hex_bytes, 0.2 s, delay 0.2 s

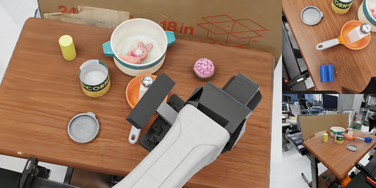R 74 721 254, -34 88 32, 57 -8 82, 56. Camera 798, 0 89 46, 100 0 0

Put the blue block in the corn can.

80880289F8498097F33FC
